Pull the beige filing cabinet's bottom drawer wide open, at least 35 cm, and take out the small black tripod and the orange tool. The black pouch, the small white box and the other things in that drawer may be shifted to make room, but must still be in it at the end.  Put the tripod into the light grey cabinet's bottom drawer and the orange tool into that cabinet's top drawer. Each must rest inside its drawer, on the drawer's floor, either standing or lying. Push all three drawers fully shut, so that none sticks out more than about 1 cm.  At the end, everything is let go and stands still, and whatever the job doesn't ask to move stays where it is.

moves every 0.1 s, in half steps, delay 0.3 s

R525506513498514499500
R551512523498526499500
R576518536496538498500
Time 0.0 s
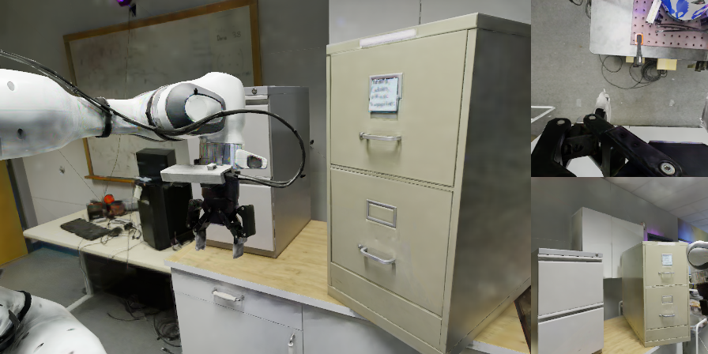C514 R472577396492598480413503549080e391520332

R594518544496544498500
R601518549497548501500
R605516550499548502500
R605514550501548503500
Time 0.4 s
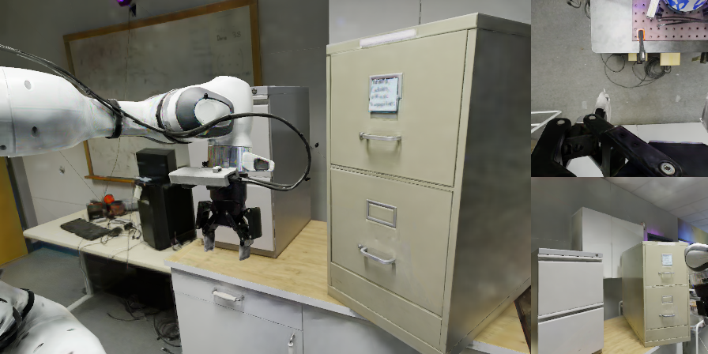C514 R479580399491597480420505559080e395517337

R605512550501548503500
R604512548503548503460
R606512548503548503460
R606512548505548504460
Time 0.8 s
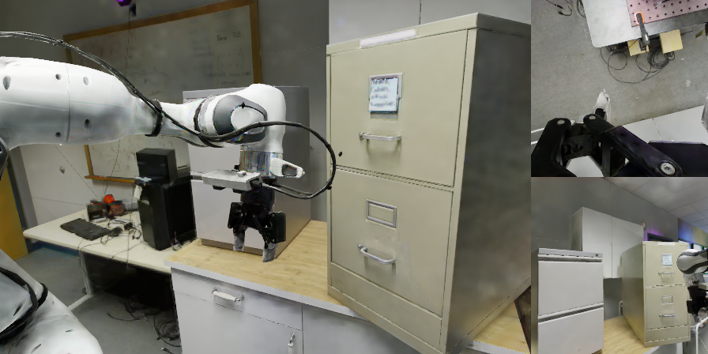C514 R490583404486597481432505573080e404514347

R606512546507548503460
R608512547511546505464
R609512545513544505472
R610512544517544507481
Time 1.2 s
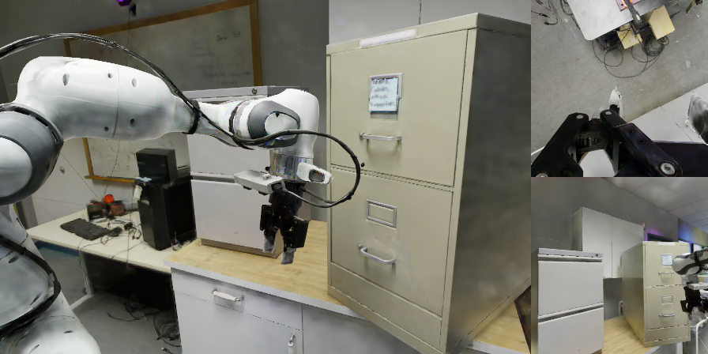C514 R503586410481597487450502587056e414513358

R610514542521542507489
R611514540525542508500
R613512536529542508500
R608508532533544509500
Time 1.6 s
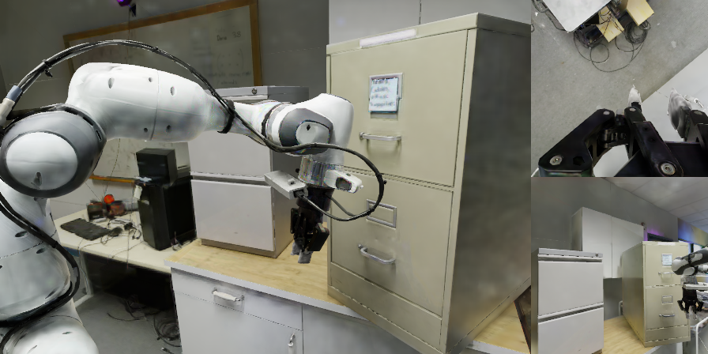C514 R518590417475597501471492595024e426515367

R605506529535544510500
R597502523537544511500
R590500518537544509500
R581496514537544509500
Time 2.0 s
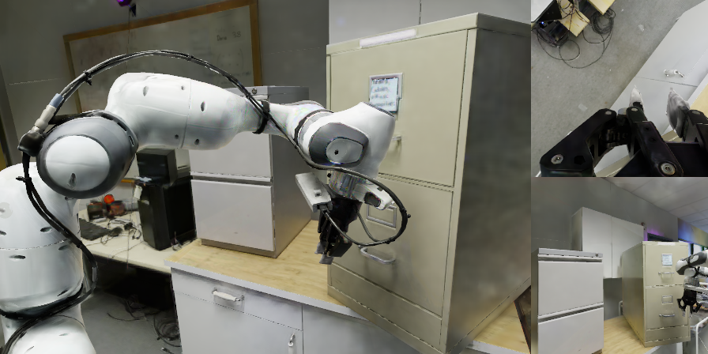C514 R531593422472593522492475596024e436518372

R573494511537542509500
R566490508537542509500
R562488506537542509500
R557490504539544510500
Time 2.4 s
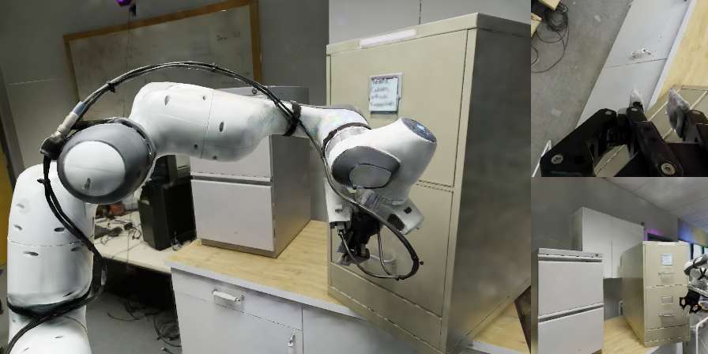C514 R542594424474585546513456589024e442521372

R549492501538544512500
R545496501540544512500
R543496505540542512500
R543502516540542512500
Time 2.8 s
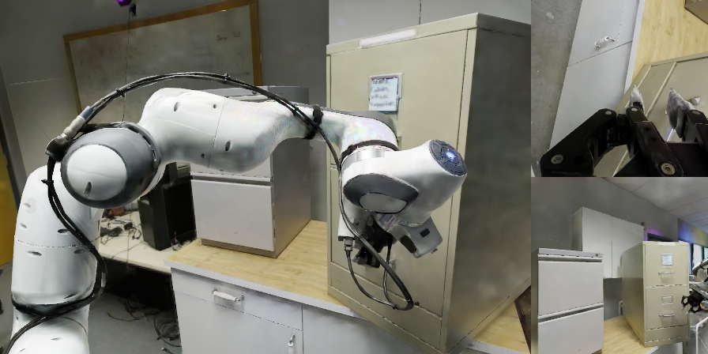C514 R551592425482573566531440574024e445522371

R542506524538540512500
R530508521527530507500
R519510523517522505500
R512508524512514503500
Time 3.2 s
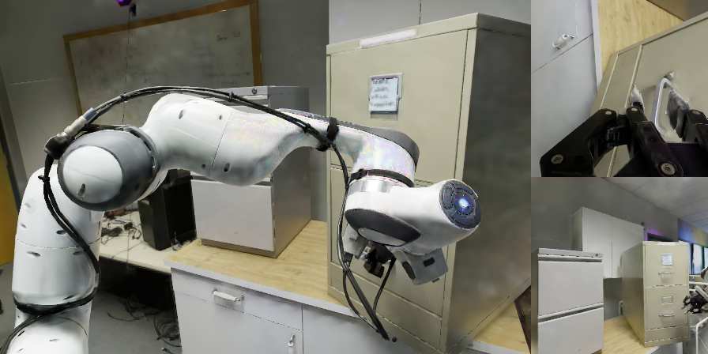C514 R557592426493557582548430552024e446522369

R508506527509510499500
R507506525507508499500
R508508523505506498500
R507508520505506498500
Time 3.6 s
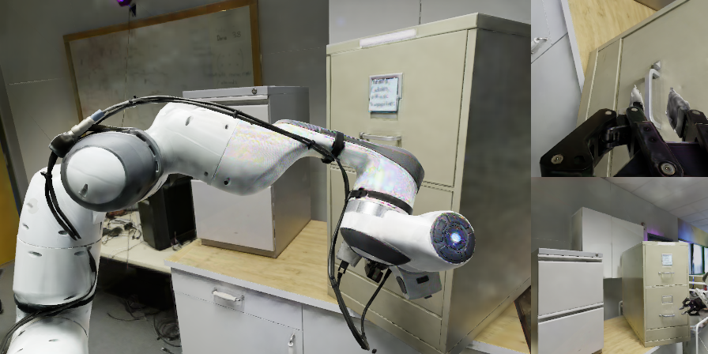C514 R559594429498550586554428543024e447523370

R509508519504506500500
R508508518504506500500
R507504514
R505502509
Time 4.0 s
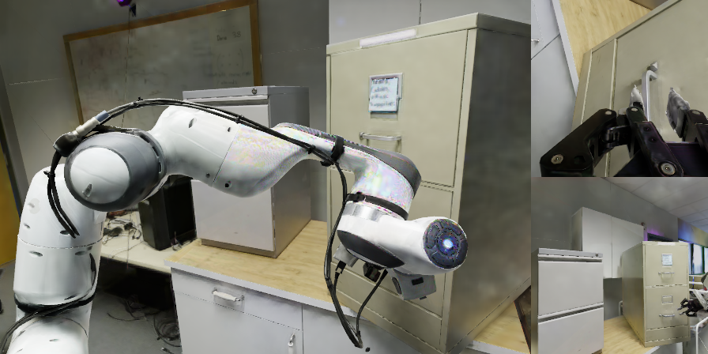C514 R560596433500548588555427540024e447523371

R505498504
R506498502
R504498502
R504498502
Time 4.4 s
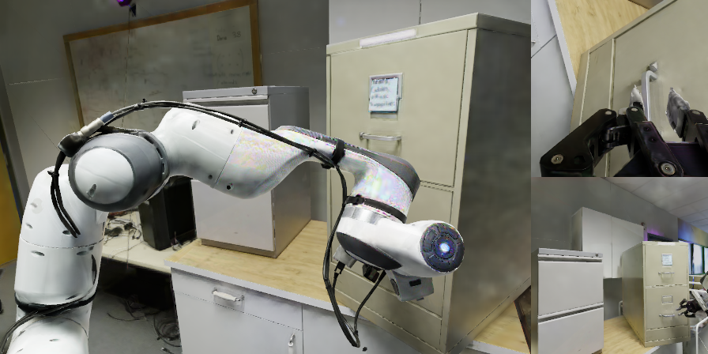C514 R560596434501548588556427539024e447523371

hold
hold
hold
hold
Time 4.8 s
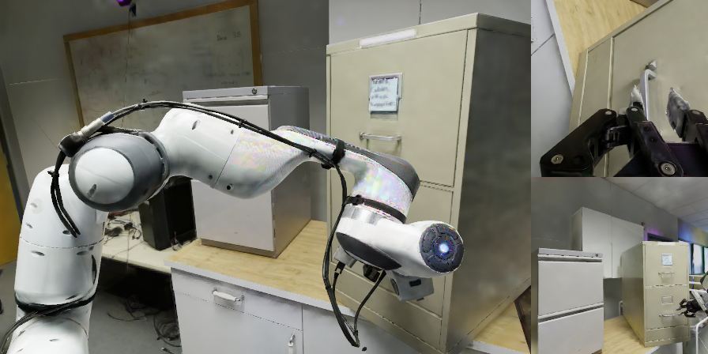C514 R561596434502547588556427538024e447523371

R498496499
R498496499
R498496499
R507516520
R515536541
R518540544
R520550552
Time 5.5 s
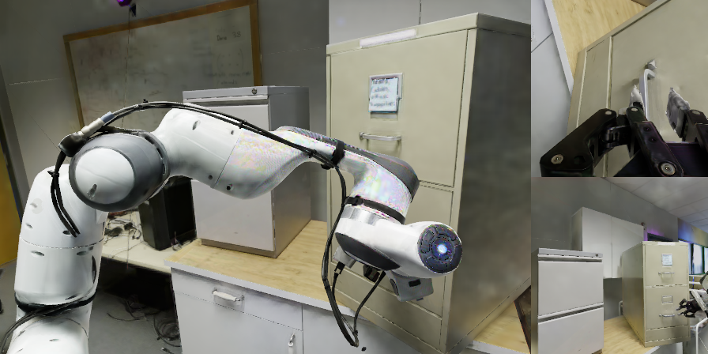C514 R561597435502547588556426538024e448524372

R522550557
R522544557
R520536556
R521524539
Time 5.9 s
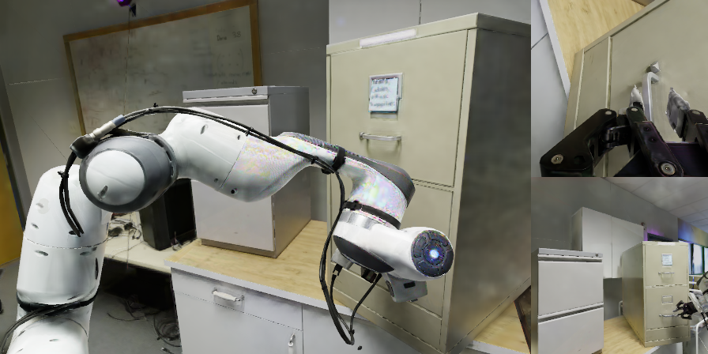C514 R561602441503546589556426537024e449525373

R520516524
R520508510
R520504504
R518504503499498497476
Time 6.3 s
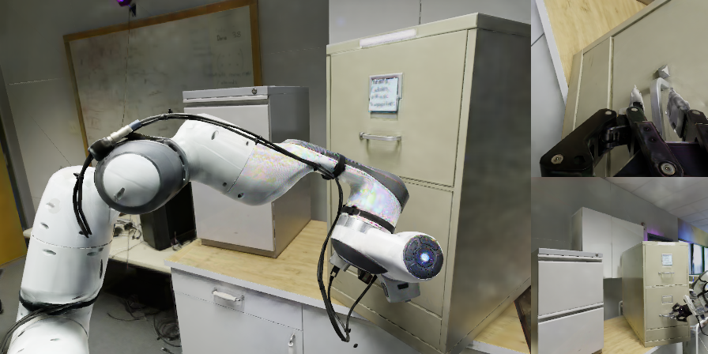C514 R562605447502546589556426537024e451526376

R516506502498498499476
R514506502498498499479
R511510500498498499487
R511510500498498499488
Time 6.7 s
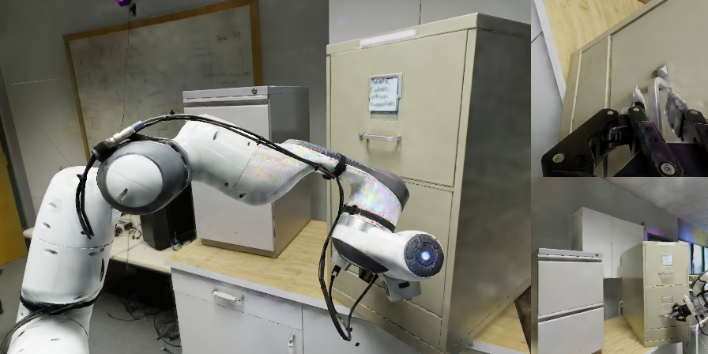C514 R563605448503546589555425537013e451527376

R511510500498498499488
R511510500
R511510500
R511510500
R511510500
R507510499
R506510496
R499510491
R491510485
R475510477
R462510467
R437510448
R414510432
R397510420
R384510410
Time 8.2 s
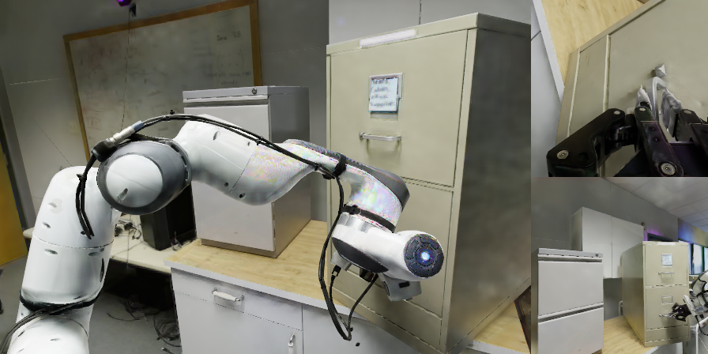C514 R562605448503546589555425537012e451526376

R375510405497496503490
R375510405496496505490
R373510404496496505490
R373510404496496505490
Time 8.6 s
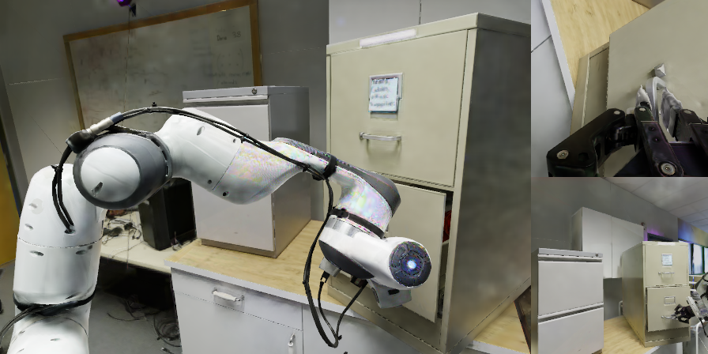C514 R555605442504545589554424536012e445522372

R377510405496496505490
R377508405496498505490
R377508405
R381508407
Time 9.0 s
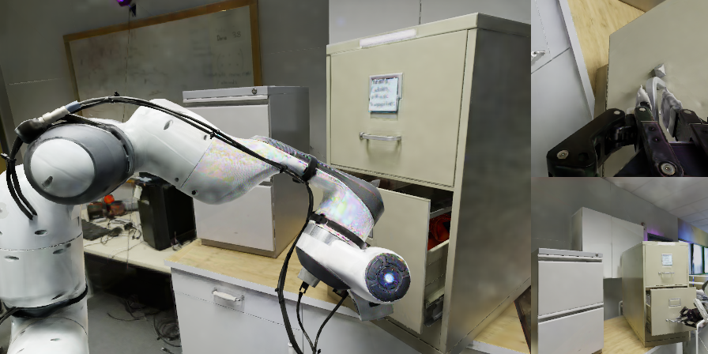C514 R543605434504545589554424536012e435517366

R381508407
R381508407
R384508410
R384508410
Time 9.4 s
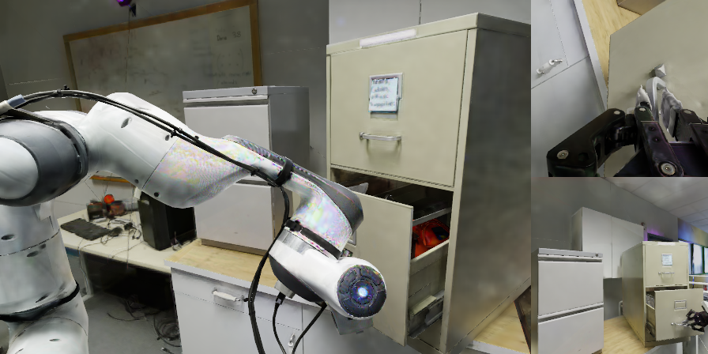C514 R529605424503546589555425536012e423514359

R384508408
R387508412
R385508411
R386508409
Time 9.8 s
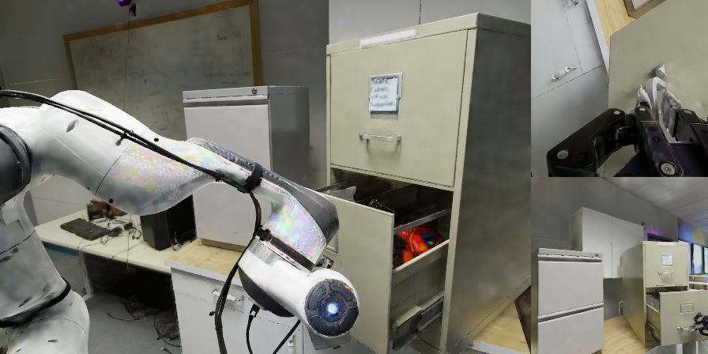C514 R517605416503546589555425537012e412513352

R387508412
R388508410
R386508409
R389508413
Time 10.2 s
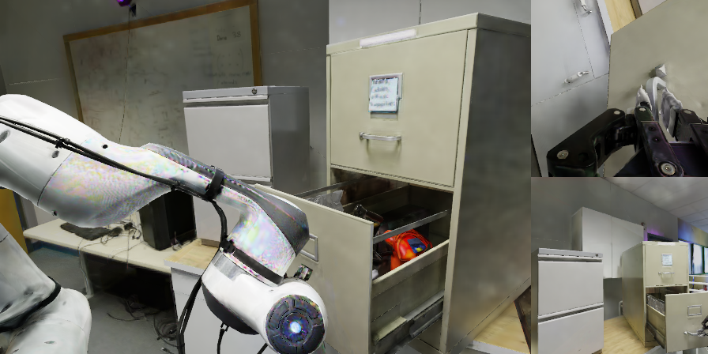C514 R507605409503546589554425537012e401514347

R389508413
R391508413
R395508415
R398508416
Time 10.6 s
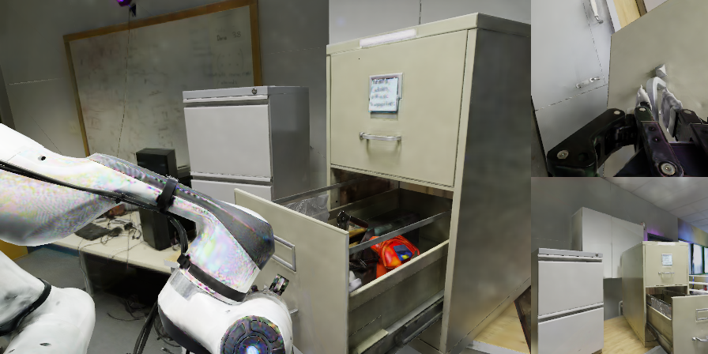C514 R493605399503546589554424537012e385518344

R401508420
R438508446
R476506470
R495506485498500504518e502498505
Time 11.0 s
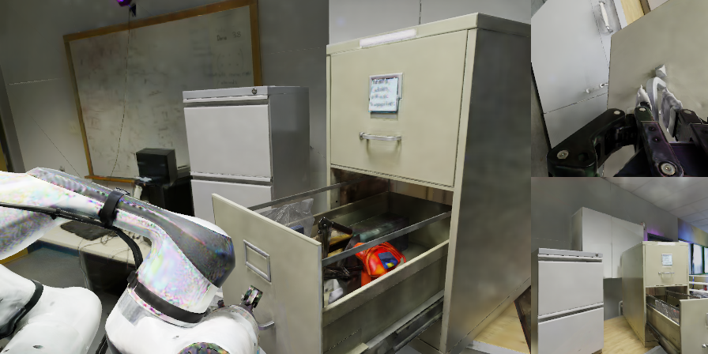C514 R482605392503546589554424537012e374522345

R500506489498500506518e514492502
R501506487498500506518
R500506489498500506511
R500504489
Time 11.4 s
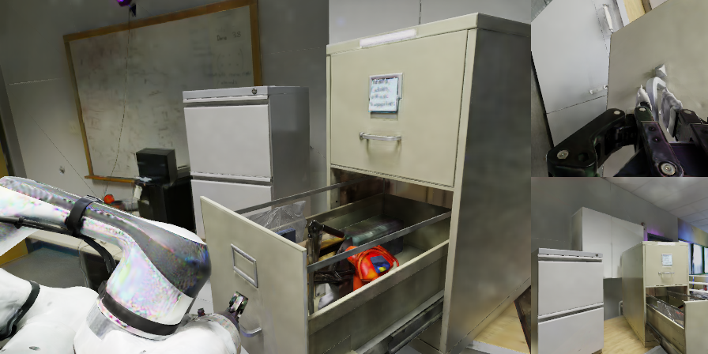C514 R478605388503546589553424537016e367525346

R500504489
R499504491
R499502491
R498500495
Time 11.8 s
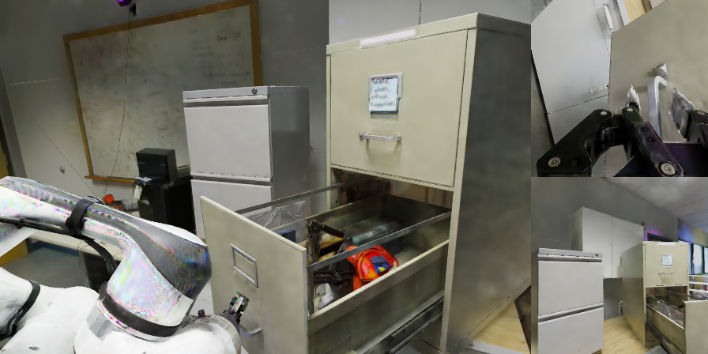C514 R478605388504546589554424537030e368525346

R496498498
R496496500
R495494502
R492490499
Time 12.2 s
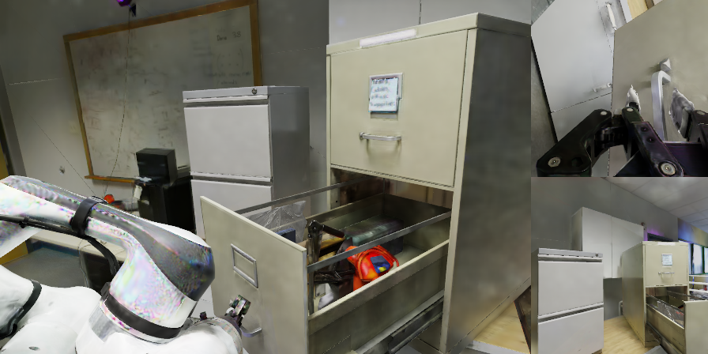C514 R478606387503547588555425538030e369524347

R489486495
R483478489500500500510
R479470483501500498510
R480466474501500498540
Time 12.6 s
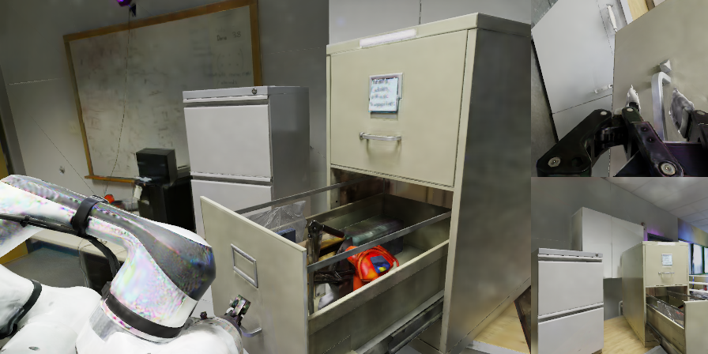C514 R477606387502547588555426538030e369524347

R486466470501502498540
R491470470503502497539
R494476474503502497531
R496480479503502497523
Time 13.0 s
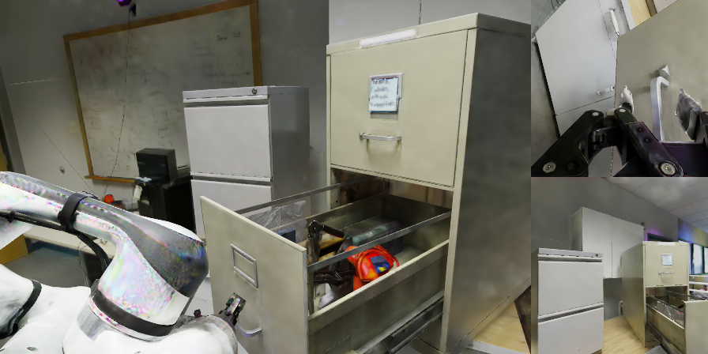C514 R475603384501548588555427539045e367525348

R496484483503502499515
R495484485503500499507e496502505
R495484485e498500506
R496484483
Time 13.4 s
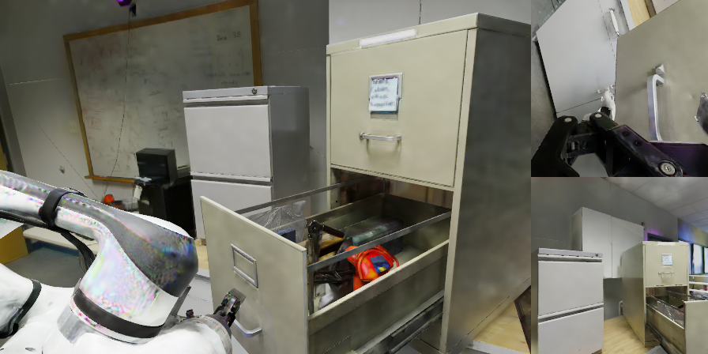C514 R475600379502548588555426539077e366525349

R498490488
R500494494
hold
hold
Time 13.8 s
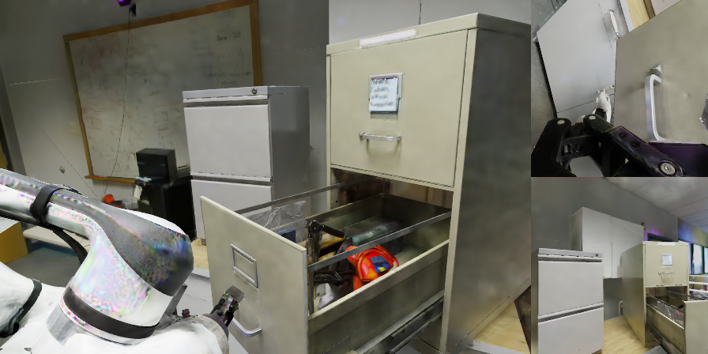C514 R474598377502548588555426539080e365525350

hold
R483458515505488489500
R466418529508478482500
R453388556510468472500
R447374580510462465500
R444372602511458463500
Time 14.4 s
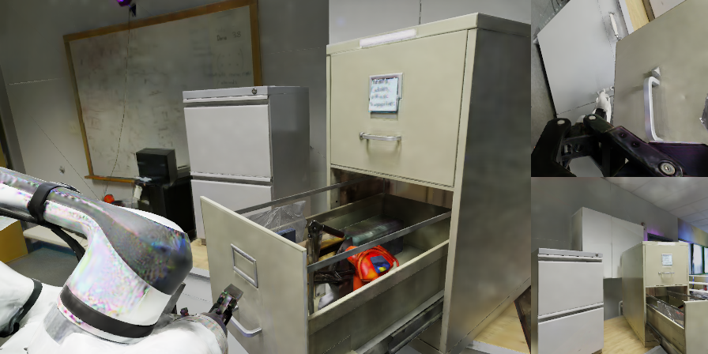C514 R473596377500547589554426539080e365526350

R442374612511456463500
R441376616512454466500
R442378614510452470500
R444380613510450476500
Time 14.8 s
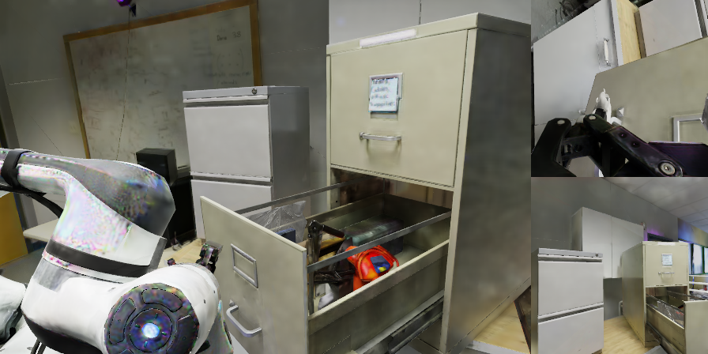C514 R465579387489543589536418544080e358531347

R447382612510446482500
R450386609509444489500
R455390607507444494500
R463396604504442500500
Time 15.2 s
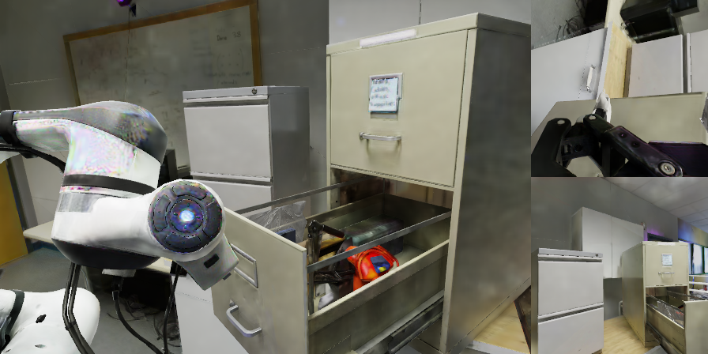C514 R455560404470542586511413547080e358533339

R468400602503442503500
R477414601503448503500
R486428600503454503500
R490438598503460503500
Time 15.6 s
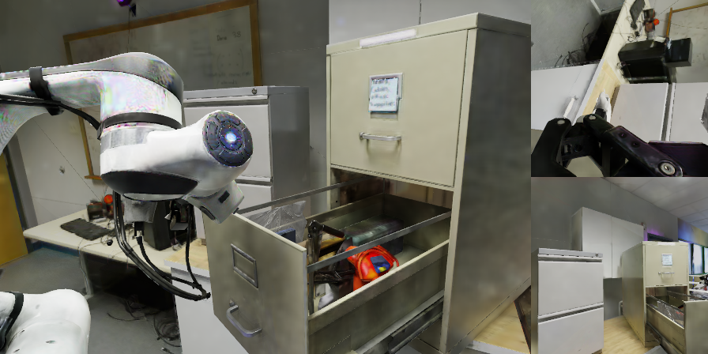C514 R446545418448542575495412546080e369528334

R492450598504464502500
R494458604504468500500
R494466604505472498500
R496476609508476497500
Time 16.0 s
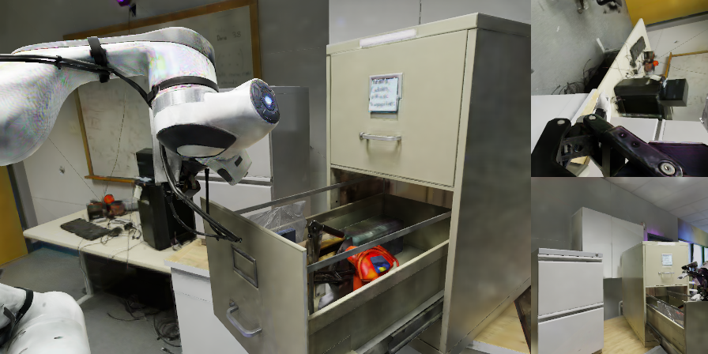C514 R442537431433542562487412546080e384520337

R498484610510480498500
R501488611510484496500
R507498613511488494500
R511504619511492494500
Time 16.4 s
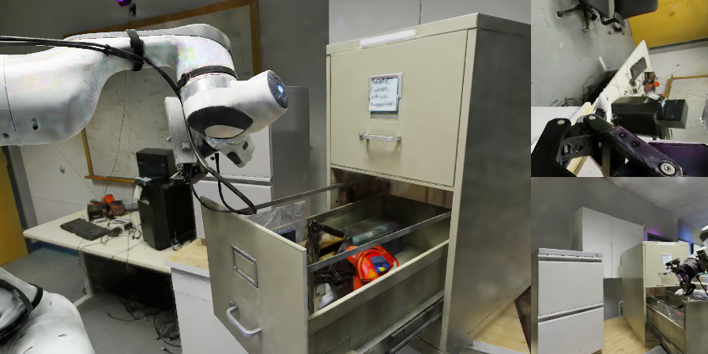C514 R440534445426542552481412544080e394516343

R511506619511494494500
R511512619512498492500
R512516618514500493500
R512516616514502493500
